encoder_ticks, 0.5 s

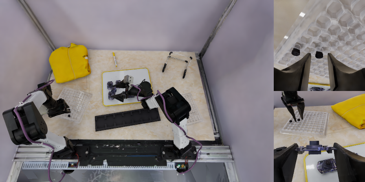R joints 34 119 52 77 -51 7, 325 74 147, 9 99 11, 100 -9 -1, 64. L joints 24 94 51 -48 1 -91, 252 376 25, 0 -1 -100, 91 42 -1, 30. Camera -82 -48 931, 46 -2 -89, 0 -100 2
2430,3403,2638,2923,1467,2126,64,2326,3115,2633,1502,2056,1013,30

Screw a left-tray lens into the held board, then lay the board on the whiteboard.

2430,3403,2638,2923,1467,2126,23,2326,3108,2632,1505,2059,1013,0
